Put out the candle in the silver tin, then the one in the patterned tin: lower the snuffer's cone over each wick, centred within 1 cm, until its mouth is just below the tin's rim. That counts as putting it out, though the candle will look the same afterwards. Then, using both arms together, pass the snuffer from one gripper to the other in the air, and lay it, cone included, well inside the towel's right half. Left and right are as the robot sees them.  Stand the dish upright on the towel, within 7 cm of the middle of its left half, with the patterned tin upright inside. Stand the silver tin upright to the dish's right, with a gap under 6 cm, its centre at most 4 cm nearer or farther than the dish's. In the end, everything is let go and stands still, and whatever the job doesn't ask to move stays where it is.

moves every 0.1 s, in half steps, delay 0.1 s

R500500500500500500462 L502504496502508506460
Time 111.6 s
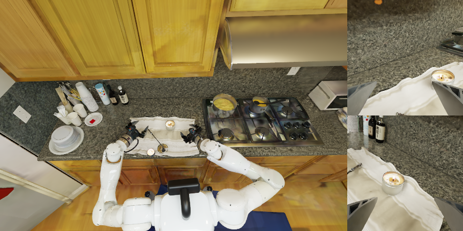C551 R515737412452540578577477559078e618715312 L440731420542523588588514454078e403744282

R500500500500500500462 L507508492505514512460
R500500500500500500477 L505516490507520519461
R500500500500500500495 L509522489506524523480
L503522490506524525492
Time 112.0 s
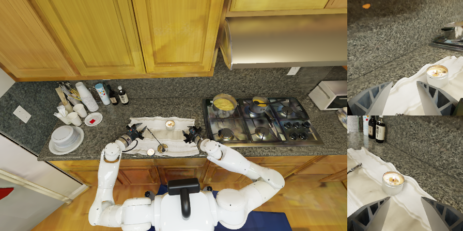C551 R515737412452540578577477559041e618715312 L442734417552525582577527443026e399739282

L507520489506526525500
L505520488506526525500
L507520489506524525500
L507522489506524523500
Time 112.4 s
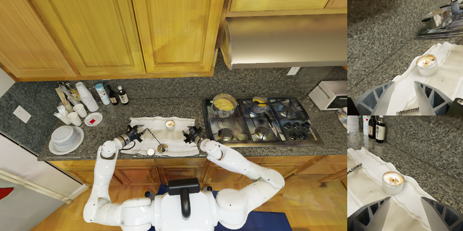C551 R515737412452540578577477559040e618715312 L444737415561530573561541432026e396734284

L507520487506526523500
R498500500496498502500 L505520488506526525500
R496502498490496501500 L505518490506526525500
R494500500486492503500 L507518489506526523500
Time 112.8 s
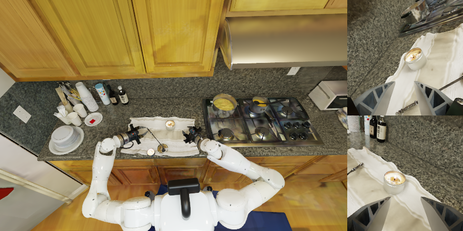C551 R515738412451542576577479561040e618715312 L446741412569539561535555424026e395730290

R488498497482490505500 L507518489508524523500
R492498499480490504500 L509518489508524523500
R488498499482490505500 L511518489506526523500
R490498499480490504500 L511516489506526523500
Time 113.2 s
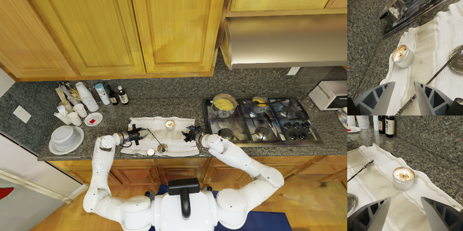C551 R512738411445550567573489568040e617714314 L447744409572547551514563423026e396728295

R488500497478490504500 L509516489506526523500
R492496501480490504500 L509516489506526523500
R488498499479490506500e492476521 L511518489508526523500
R490500499479490506500e492470521 L511518489508526523500e498472524
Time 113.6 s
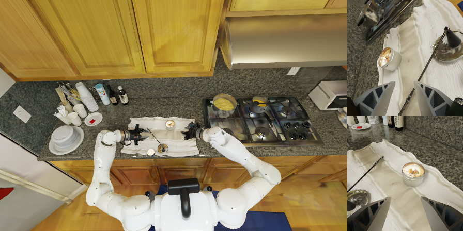C551 R510739410439557554567502574040e615713319 L449748406572557540488567427026e397726301

R492504497480490504500 L511518489506526523500e494466522
R492504497480492502500 L505516488506524523500
R490500497482492503500 L505516490505520518500
R490498497486492505500e493472515 L507512492505516514500
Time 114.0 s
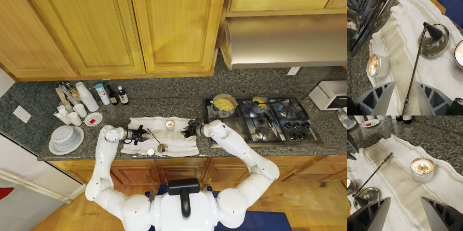C551 R508739409434562542562514577040e613709323 L451751404568566530464567435026e397722305

R492500497488494505500e495466514 L507510492505516514500e495472510
R498506498486494501500 L507510492505518514500e493466509
R496506498486494501500 L503512490503516516500
R494500500490496503500 L503510492501510510500
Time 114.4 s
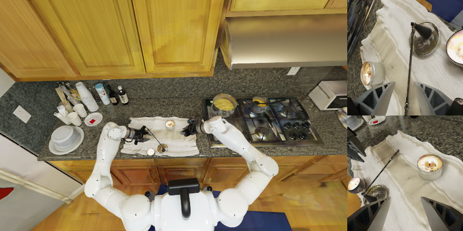C551 R507739409431565532558523579040e611704326 L452753402564572525450564442026e397718308

Re500480504 L504502498502506504500
Re502480500 Le496488500
Le494488498
hold
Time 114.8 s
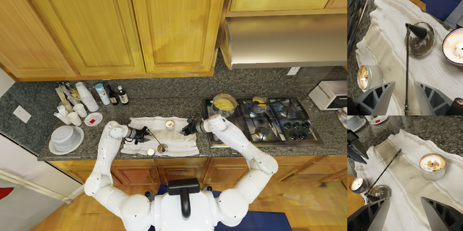C551 R506740409430565529556525579040e610702327 L453754402563574523446563445026e397716309

R500496498
hold
hold
hold
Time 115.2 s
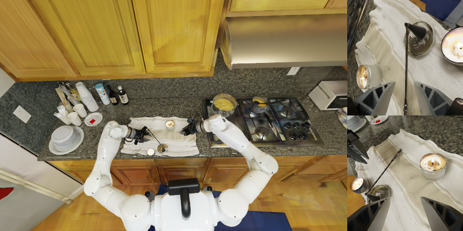C551 R506739409430565529556526578040e610702327 L452754401563575523445563445026e397716309

hold
hold
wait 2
L510516505
L521530508
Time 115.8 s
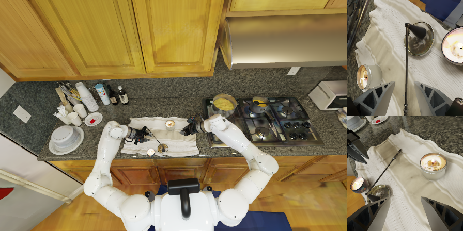C551 R506739409430565529556526578040e610702327 L453755402563574524446563445026e397716309

L531544509
L531540509
L526536506e504498506
L514522505e498490504
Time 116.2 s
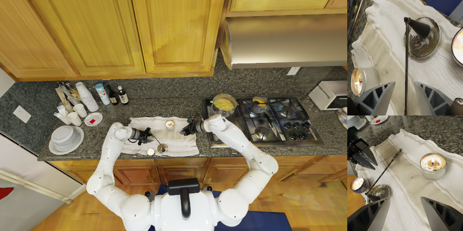C551 R506739409430565529556526578040e610702327 L458761404563574523446564445026e399718310

L506520502
L510518505
L514518503
L512516503
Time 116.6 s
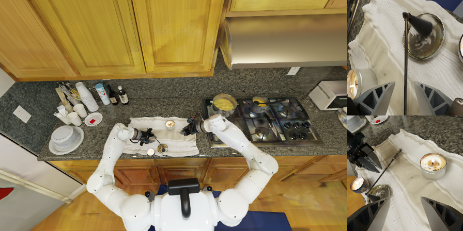C551 R506739409430565529556526578040e610702327 L460765405563574523446563445026e399718311

L510516503
L510516503
L510516503
L510512503
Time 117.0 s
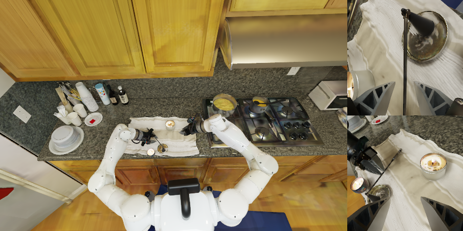C551 R506739409430565529556526578040e610702327 L462768406563574523446563445026e400719312

L506508500500502500475
L504504500500502500475
L502504500500500500489
hold
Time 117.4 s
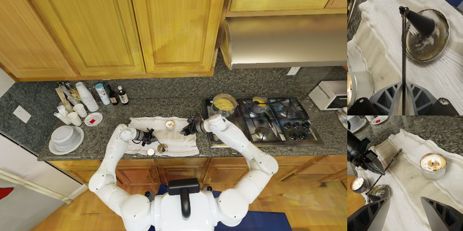C551 R506739409430565529556526578040e610702327 L462768406563574523446563445003e400719312

hold
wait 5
L500476500
L500452500
L504430528502492500498
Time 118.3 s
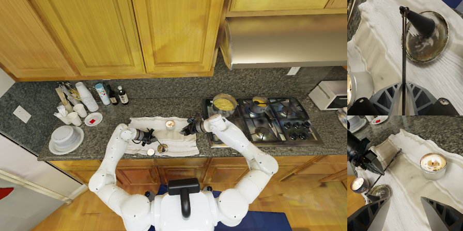C551 R506739409430565529556526578040e610702327 L463767405563575522445562445003e400719313

L506426557504484502498
L511446569506480502498
L506466573506478502498
L505480563504480502498
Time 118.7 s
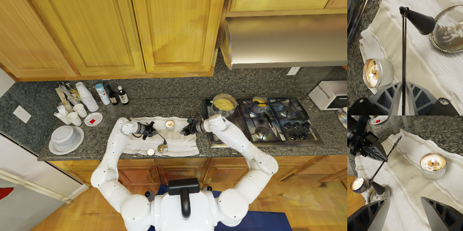C551 R506739409430565529556526578040e610702327 L464756416558576531451562439003e403715318

L507478565504480502498e520480530
L507478569506480504498e525478534
L505480563506482504498
L507480563504480502498
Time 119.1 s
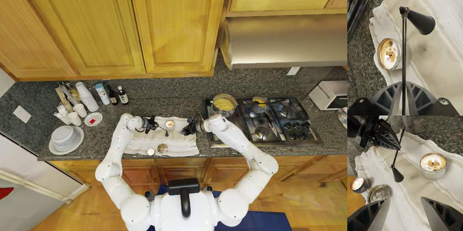C551 R506739409430565529556526578040e610702327 L465753431549576542459563434003e409712326

L505480567504480502498
L507478559504482502498
L503486536502488502498
L504486530502492502498
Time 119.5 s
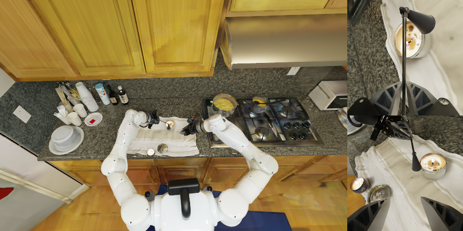C551 R506739409430565529556526578040e610702327 L466750441542577548465563431003e415710331

L501488532502490500498
L504486530504490500498
L500488526502492502498
L502488522502494500498
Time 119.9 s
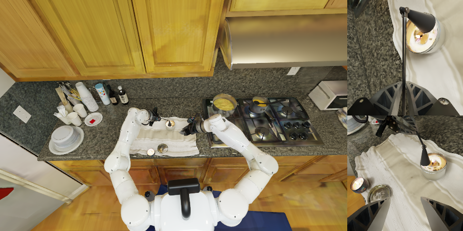C551 R506739409430565529556526578040e610702327 L466749447538577552469563429003e419709334

L501490518
L499492516502496500498
L501490516502494500498
L503488516
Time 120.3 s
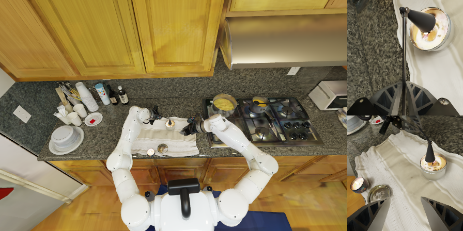C551 R506739409430565529556526578040e610702327 L467748450536577554471564428003e421708336

L501490514502496500498
L499492508
L500494504
L500494502
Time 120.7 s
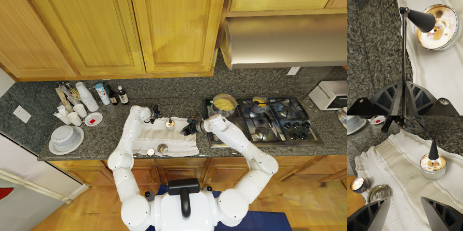C551 R506739409430565529556526578040e610702327 L467748452534576555473564428003e423707337

L500494502
L500494502
L500494502
L500494502
L500496500
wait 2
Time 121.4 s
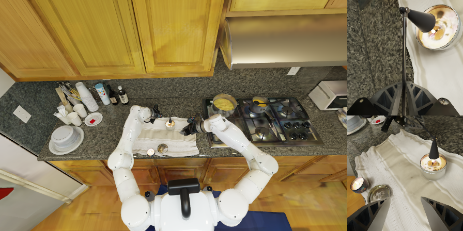C551 R506739409430565529556526578040e610702327 L467747452534576555473564428003e423707336

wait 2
L498512500
L498522500
L496524496
L498520496
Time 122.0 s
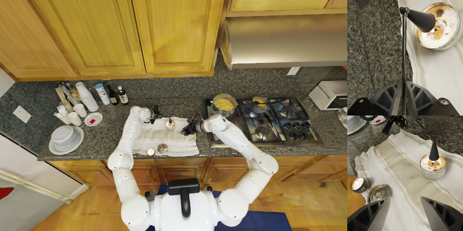C551 R506739409430565529556526578040e610702327 L467749452534576555473564428003e422708336

L498516498
L498518498
L496518500
L496518498
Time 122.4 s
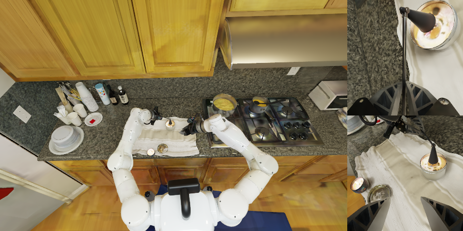C551 R506739409430565529556526578040e610702327 L467753452535576555473564428003e422709335

L496514498
L498508500
hold
hold
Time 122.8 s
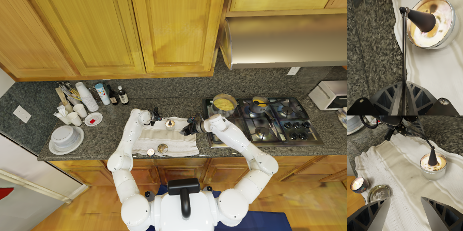C551 R506739409430565529556526578040e610702327 L466754451534576555473564428003e421710335

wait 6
L500472498
L500444498
L488442477500504500498
L476460452500508498498
L466478451500506500498
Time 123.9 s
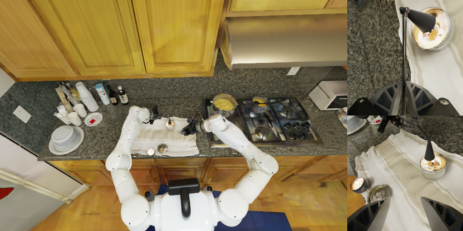C551 R506739409430565529556526578040e610702327 L464746447536576554471564429003e418708333

L470492449500506500498
L473502442500508500498
L463508437500508500498
L467506437500510500498
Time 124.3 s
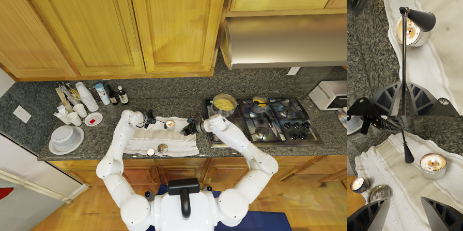C551 R506739409430565529556526578040e610702327 L457746435538576552467564430003e407709324

L465506437500510500498
L467506437500508500498
L465506437500508500498
L467506437500508500498
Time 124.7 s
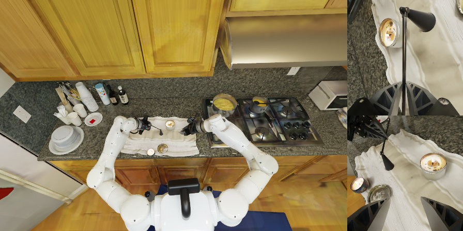C551 R506739409430565529556526578040e610702327 L451747424541577550463564432003e399711315

L465506439500508500498
L467506439500508500498
L465506439500508500498
L466506443500508500498
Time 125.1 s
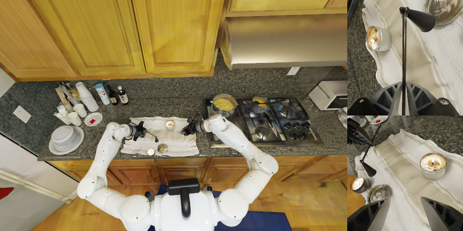C551 R506739409430565529556526578040e610702327 L444749412544577547458563435003e392710303

L479502464
L484502471500502498498
L486502469500504498498
L480504470
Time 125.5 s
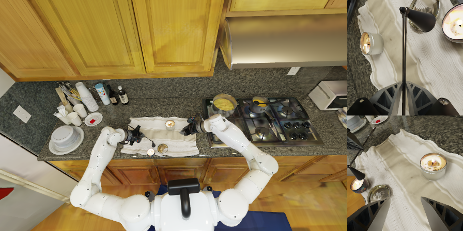C551 R506739409430565529556526578040e610702327 L438751403546577545456563436003e389708294

L488500477500504500498
L489498481
L489498485
L491500485
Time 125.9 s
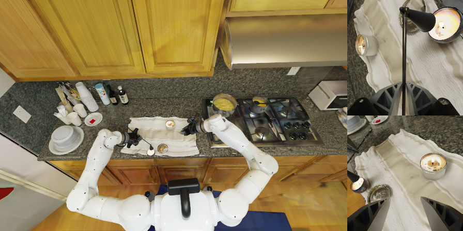C551 R506739409430565529556526578040e610702327 L436751399547577544455563437003e387706290

L493500485502502500498
L493500485
L493500487
L496498494
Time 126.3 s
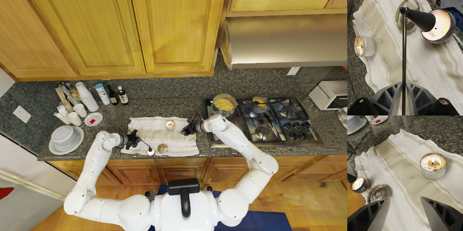C551 R506739409430565529556526578040e610702327 L435751397547577544454564438003e387705287

L500498498
L500498498
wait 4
L500512500
L500522502
L498526500
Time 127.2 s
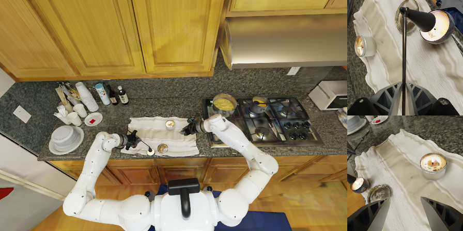C551 R506739409430565529556526578040e610702327 L435752396547576545455564438003e386705286

L498520500
L498518500
L498518500
L498520500
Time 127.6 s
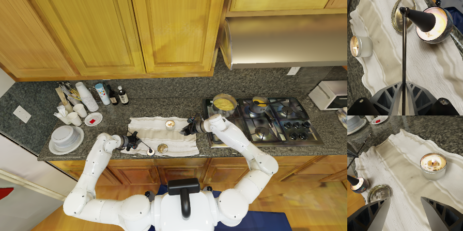C551 R506739409430565529556526578040e610702327 L435756396547576544455564438003e386705286

L498518502
L498516500
L500510500
L500506500
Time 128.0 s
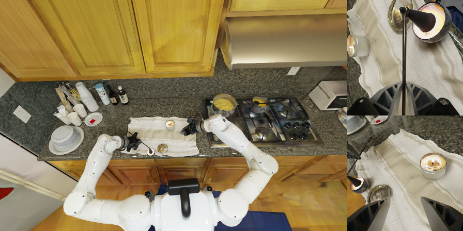C551 R506739409430565529556526578040e610702327 L435758396547576544455564438003e386706286

hold
hold
R486498495 L500504500
R475496492 L500508500
R455494484 L500506500
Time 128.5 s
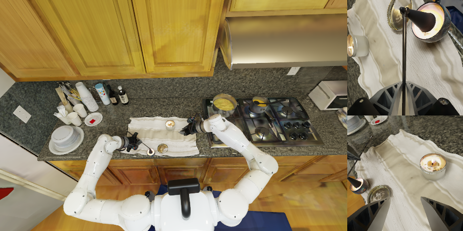C551 R505739408430565530557526578040e610701328 L435759396547576544455564438003e386706286

R445492480e485478517
R434490475e480470521 L500486502
R434492477 L500472500
R432494475 L502456504
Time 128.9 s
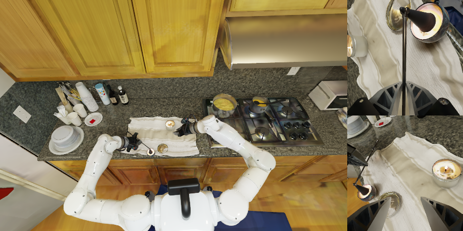C551 R493737404430565530557526578040e606698332 L435757396547577544454564438003e387706286

R430490474 L502452504
R430488476e468474528 L513450513500498498498
R428486474e464468527 L520452522500496498498
R438492477502498496500 L530464528500494498498
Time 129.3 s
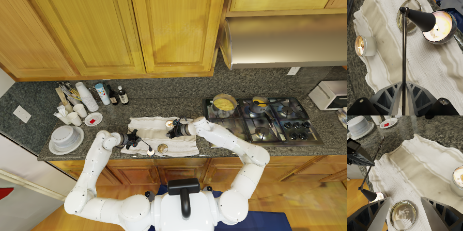C551 R480734401429564529557527578040e600696337 L436749398547577544455563437003e387705289

R445496480 L530478526500494498498
R455492484 L524486522500496500498
R477496492 L511492513
R480496494e490478503 L509494511500496500498
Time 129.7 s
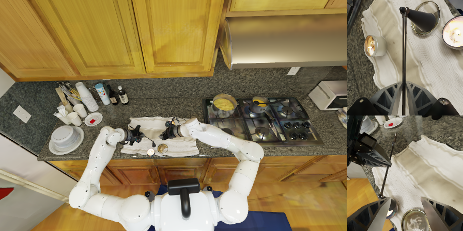C551 R471733397430565529556525579040e594693341 L442745402546576545458564436003e389707295

R478496494e488474505 L509496511
R479498492 L513494509500498498498
R484502495 L509496509
R484498495 L507496509
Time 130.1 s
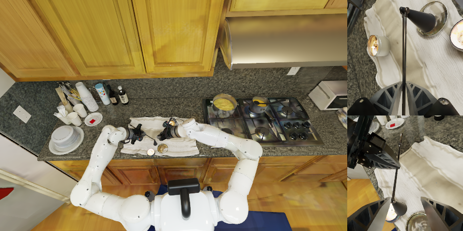C551 R467732396430565529556525579040e592690342 L444744404546576546460564435003e389707297

R484498495 L507496509498498500498
R484498495 L507498509
R484498495e492484503 L507496509500496500498
R490498497e494484502 L504498504
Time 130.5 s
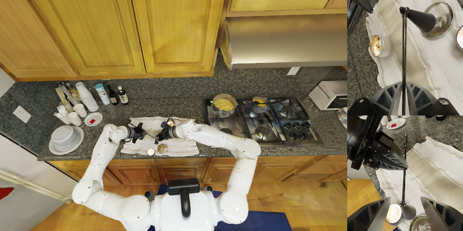C551 R463732395430565529556525579040e590689343 L445743406545576547461564433003e390708299

hold
hold
hold
hold
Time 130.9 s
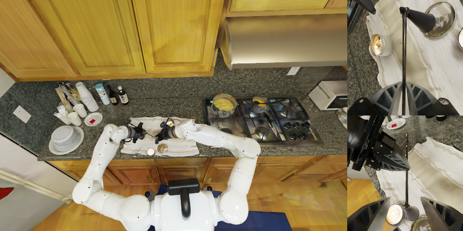C551 R463732395430565529556525579040e589688343 L446743406545576547461564433003e390708299

R479516510
R465528517
R469532512
R475526512
R479522512
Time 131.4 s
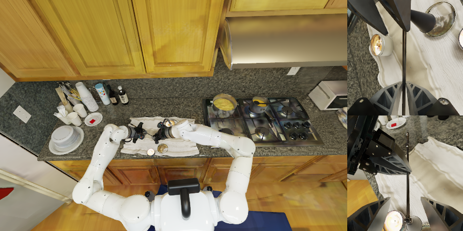C551 R458736397430565529556525579040e584689346 L446743406545576547461564433003e390708299

R481520511
R483516509
R487514507
R490512505
